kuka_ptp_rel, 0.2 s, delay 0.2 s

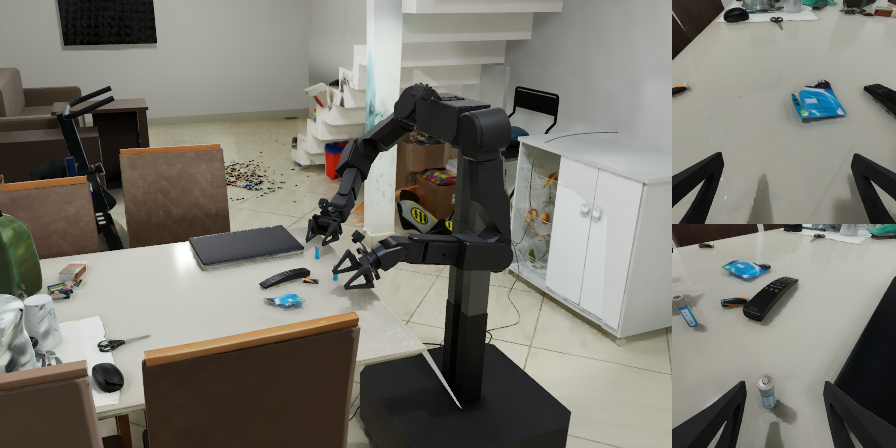R joints -24 49 71 -102 -46 -13 -1, 393 -139 55, 70 61 -38, 66 -75 2, 59. L joints -5 -4 1 105 5 -1 -33, 435 216 82, 92 -4 -40, -4 -100 0, 99. Camera 994 1682 813, -33 -88 -34, -94 35 0

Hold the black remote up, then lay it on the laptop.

R: PTP_REL {A1 -3.39, A2 -10.37, A3 -0.15, A4 4.03, A5 2.43, A6 -9.69, A7 7.30}
R: GRIP(62.7)
